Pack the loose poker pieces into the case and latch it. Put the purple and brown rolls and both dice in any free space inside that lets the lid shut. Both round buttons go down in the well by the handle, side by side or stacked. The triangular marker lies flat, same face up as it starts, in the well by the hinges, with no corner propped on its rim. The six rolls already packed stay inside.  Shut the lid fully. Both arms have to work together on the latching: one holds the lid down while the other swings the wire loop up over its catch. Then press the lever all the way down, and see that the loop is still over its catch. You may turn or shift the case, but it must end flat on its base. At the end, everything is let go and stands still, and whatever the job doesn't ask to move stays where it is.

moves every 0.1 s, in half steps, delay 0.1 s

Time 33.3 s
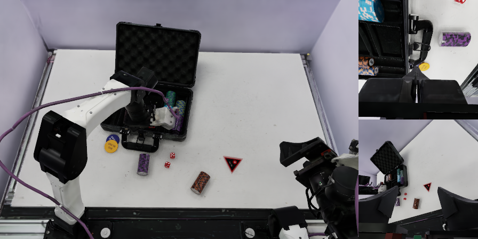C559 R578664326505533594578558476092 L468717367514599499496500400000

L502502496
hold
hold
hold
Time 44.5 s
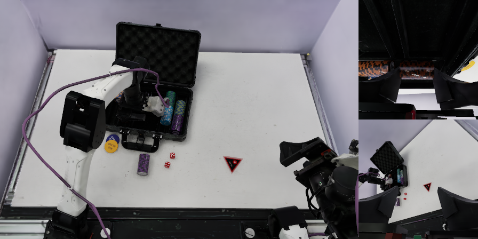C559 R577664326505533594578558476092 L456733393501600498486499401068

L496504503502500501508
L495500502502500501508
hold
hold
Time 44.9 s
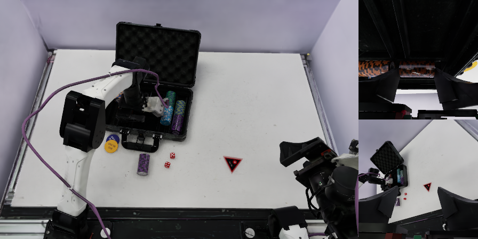C559 R577664326505533594578558476092 L455734394499600499487499401076

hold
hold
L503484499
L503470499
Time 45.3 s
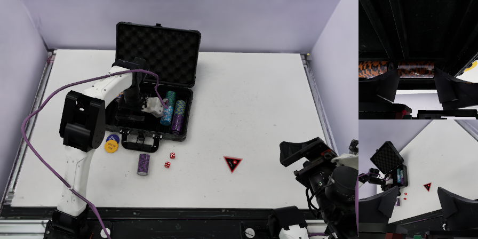C559 R577664326505533594578558476092 L454734393499600499487499401076

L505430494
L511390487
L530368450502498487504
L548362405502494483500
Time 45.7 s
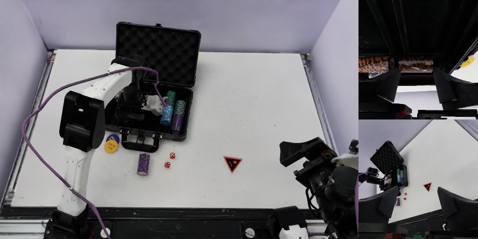C559 R577664326505533594578558476092 L454729393499600499486498401076

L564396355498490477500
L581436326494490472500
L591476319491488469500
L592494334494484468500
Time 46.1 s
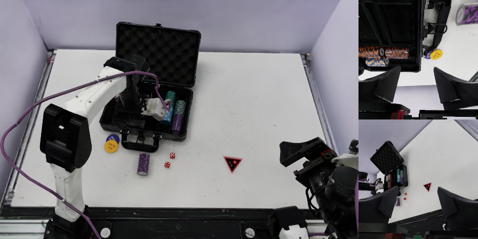C559 R577664326505533594578558476092 L460714372506600498487499401079

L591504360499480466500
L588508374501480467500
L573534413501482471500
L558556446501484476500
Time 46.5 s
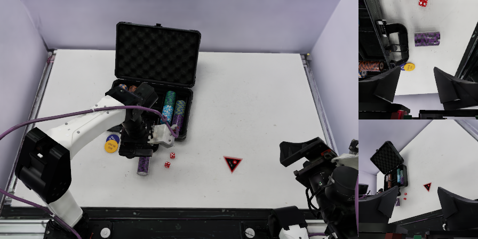C559 R577664326505533594578558476092 L470715348517599496491498400079

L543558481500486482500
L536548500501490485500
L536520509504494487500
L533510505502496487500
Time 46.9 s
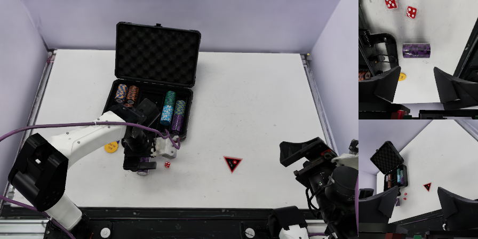C559 R577664326505533594578558476092 L472723343521598498496498400079

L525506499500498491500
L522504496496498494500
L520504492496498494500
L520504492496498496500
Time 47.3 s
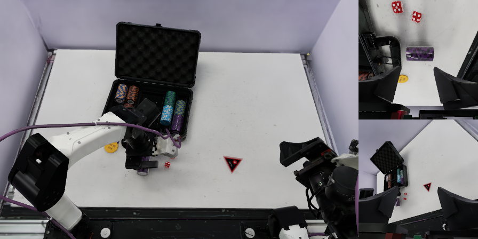C559 R577664326505533594578558476092 L473724344523597500497501400079

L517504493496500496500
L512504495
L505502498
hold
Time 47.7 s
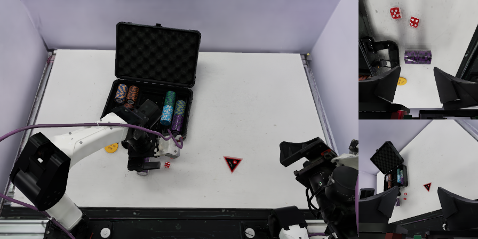C559 R577664326505533594578558476092 L475725343525597498497498400079

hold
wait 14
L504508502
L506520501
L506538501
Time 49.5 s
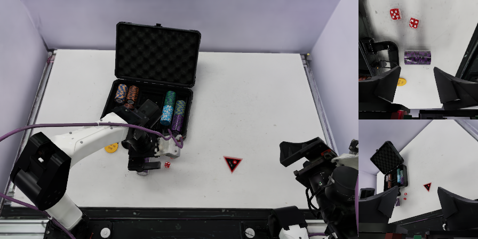C559 R577664326505533594578558476092 L476725343525597498497498400079

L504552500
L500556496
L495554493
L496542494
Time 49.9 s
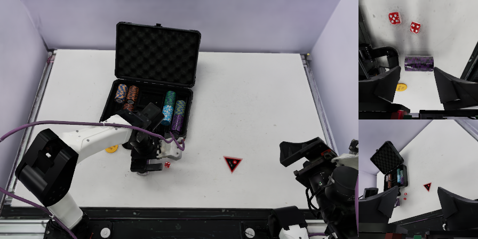C559 R577664326505533594578558476092 L477731344526597497496498400079

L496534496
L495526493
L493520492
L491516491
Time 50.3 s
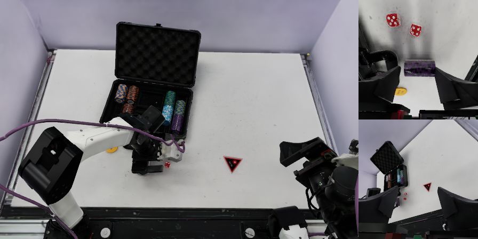C559 R577664326505533594578558476092 L478733344526596498496499400079

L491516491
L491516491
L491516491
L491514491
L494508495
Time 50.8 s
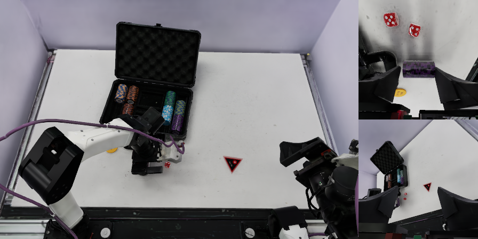C559 R577664326505533594578558476092 L477735344526597498496499400080

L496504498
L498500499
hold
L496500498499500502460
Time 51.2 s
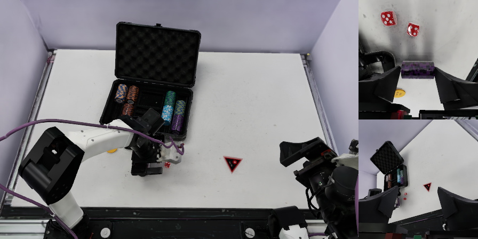C559 R577664326505533594578558476092 L477735343526597498497499400080

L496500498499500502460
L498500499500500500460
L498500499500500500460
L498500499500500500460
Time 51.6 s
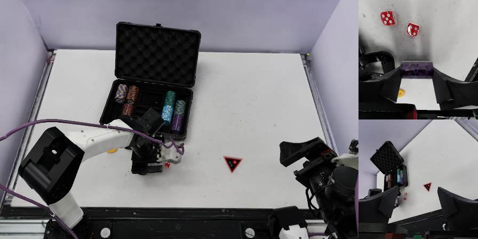C559 R577664326505533594578558476092 L477735343526597498497499400067

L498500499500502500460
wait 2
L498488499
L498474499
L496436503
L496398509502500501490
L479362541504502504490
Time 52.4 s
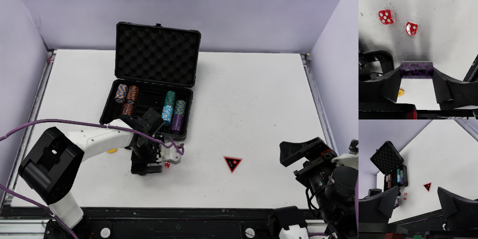C559 R577664326505533594578558476092 L476734342524597496497496400067

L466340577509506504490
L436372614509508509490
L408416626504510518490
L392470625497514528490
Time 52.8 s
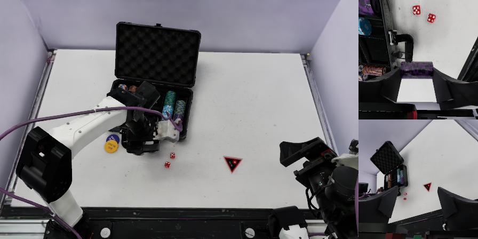C559 R577664326505533594578558476092 L473715356524597501498502400067

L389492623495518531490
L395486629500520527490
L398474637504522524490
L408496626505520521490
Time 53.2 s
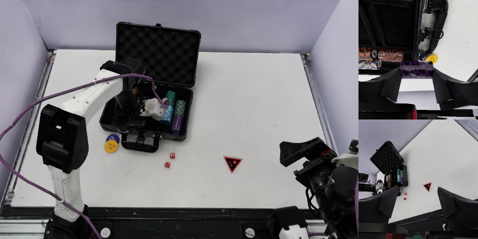C559 R577664326505533594578558476092 L457717377511599498495498400067

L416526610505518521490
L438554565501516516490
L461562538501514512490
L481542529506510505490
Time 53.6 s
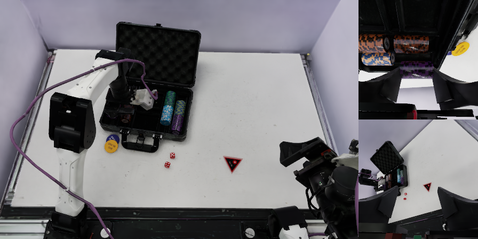C559 R577664326505533594578558476092 L446725392502600496490496401067

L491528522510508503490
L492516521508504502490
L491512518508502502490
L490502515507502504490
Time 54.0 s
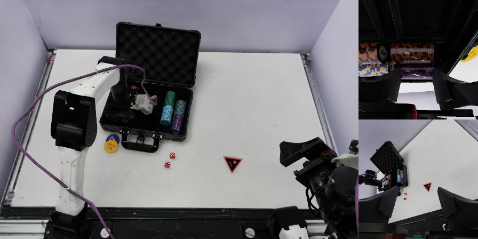C559 R577664326505533594578558476092 L445732393502600497487497401067

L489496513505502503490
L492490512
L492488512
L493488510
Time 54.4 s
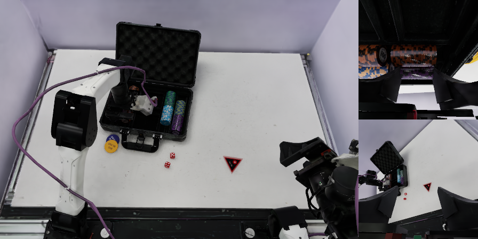C559 R577664326505533594578558476092 L445733394501600498487498401067

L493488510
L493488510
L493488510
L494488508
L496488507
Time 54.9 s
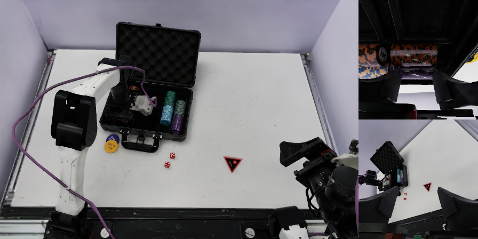C559 R577664326505533594578558476092 L445733394501600498486498401067

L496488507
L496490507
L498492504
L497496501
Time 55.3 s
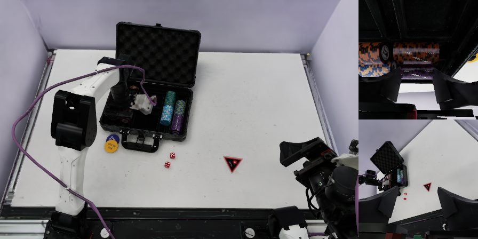C559 R577664326505533594578558476092 L445732395501600499486499401067

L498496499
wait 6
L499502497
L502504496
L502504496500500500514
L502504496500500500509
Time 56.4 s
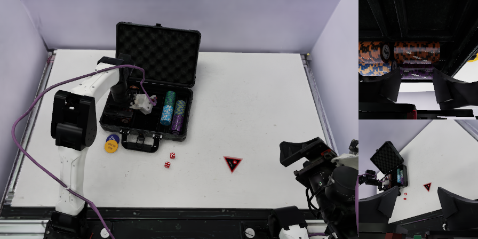C559 R577664326505533594578558476092 L445732395501600499486499401067

L502504496500500500509
L507506495
L510506494
L512506495
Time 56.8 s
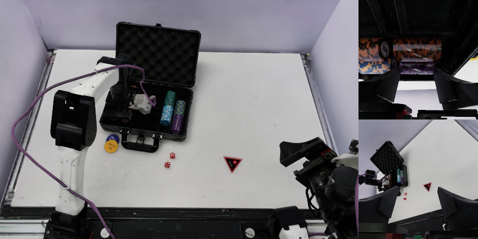C559 R577664326505533594578558476092 L443732395498600500486500401076

L512492495
L510478494
L510440489501496494500
L509402487503490490500
L509384464510464476486
L507388441517438462486
L504428412518418451490
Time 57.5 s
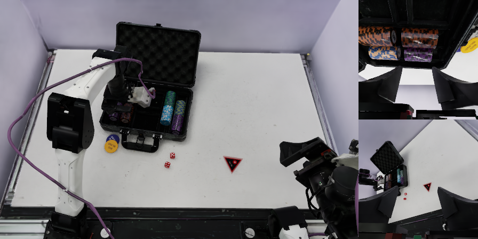C559 R577664326505533594578558476092 L444720394503600505493505400067

L504470408519406445500
L514502424522402439500
L520512443527398437500
L522508455532398436500
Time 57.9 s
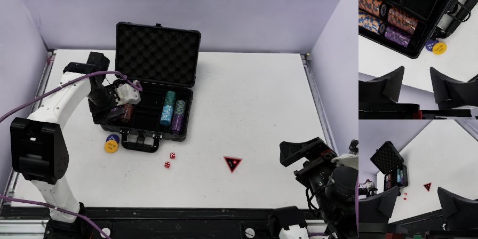C559 R577664326505533594578558476092 L440711376519597518536510407062

L523500462535396435500
L521528472536404437500
L519558480534412441500
L517586502524438456500
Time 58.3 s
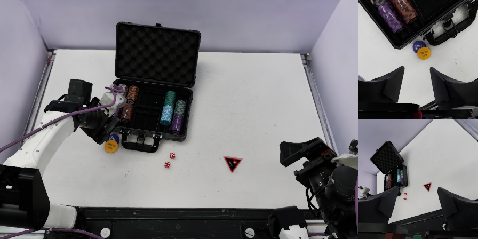C559 R577664326505533594578558476092 L440714363526586543577508437062

L518590522518460469500
L515558546517478479500
L512540548518486487500
L510522538513492491500
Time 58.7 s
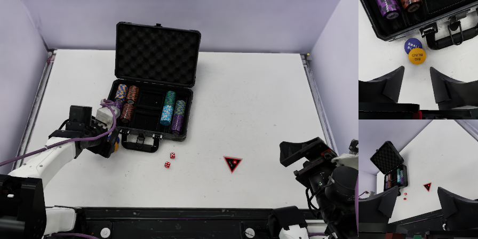C559 R577664326505533594578558476092 L441728360527580553589500455062

L507512530510496494500
L507510521507498495500
L505512516
L505514512
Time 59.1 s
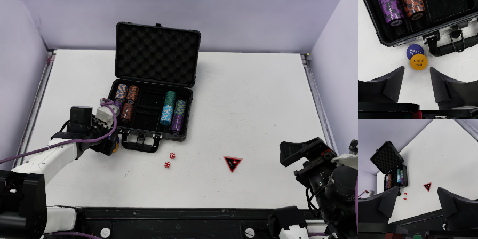C559 R577664326505533594578558476092 L441728363527578557590501456062

L504516509
L504514504
L503508504
L503500504
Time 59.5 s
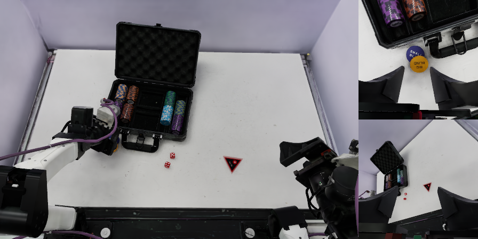C559 R577664326505533594578558476092 L441730364528577557590500457062

L503498504
hold
hold
hold
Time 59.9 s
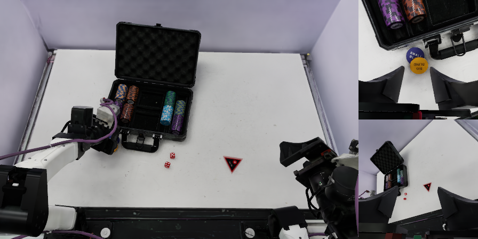C559 R577664326505533594578558476092 L442730364528576558590499457062

hold
L503508490
L504516482
L504528482
L504532488
L504526502
L503524508
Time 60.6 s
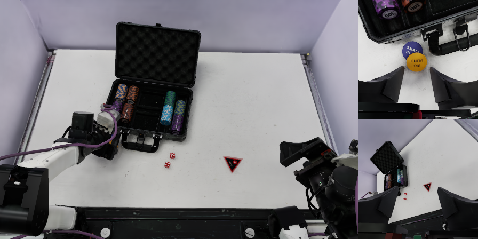C559 R577664326505533594578558476092 L441735361528578556590498457062

L502518510
L503516508
L502516501
L501516494
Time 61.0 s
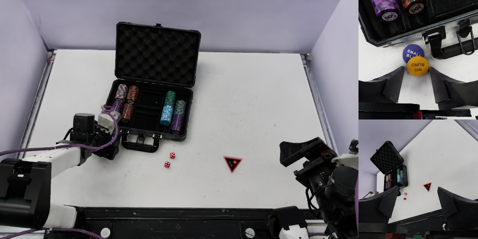C559 R577664326505533594578558476092 L442736363529576559590499457062

L500500500500500500500
hold
hold
hold
